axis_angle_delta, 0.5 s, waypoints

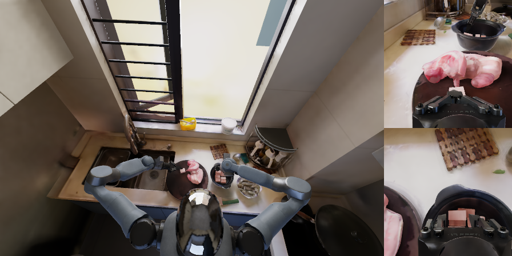R 484 -172 293, 33 6 -94, 0 -100 -6, 44. L 477 128 280, 19 -80 -57, -97 -23 0, 0. Camera -56 25 1433, 64 4 -76, 8 -100 2

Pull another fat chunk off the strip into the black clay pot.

right position: -0.5 -0.1 3.0; rotation: 0.41 0.89 0.19 0.2; gripper: 4.4
left position: 0.0 0.0 0.0; rotation: -0.82 -0.46 0.32 0.1
